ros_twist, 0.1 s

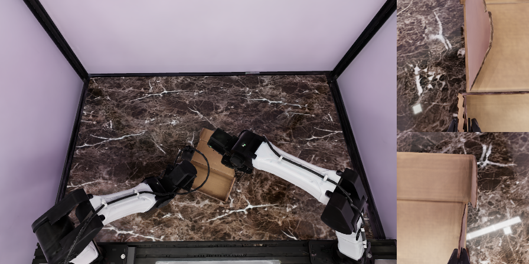R 300 -79 92, 23 -11 -97, -40 -91 1, 3. L 291 107 39, 58 -25 -77, -40 -92 0, 8. Camera 40 58 908, 42 0 -91, -1 -100 -1

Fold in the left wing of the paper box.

right_twist: {linear: {x: -0.014, y: -0.008, z: 0.000}, angular: {x: 0.02, y: -0.14, z: -0.01}}
right_gripper: {position: 0.002}
left_twist: {linear: {x: 0.000, y: 0.000, z: 0.000}, angular: {x: 0.00, y: 0.00, z: 0.00}}
left_gripper: {position: 0.005}
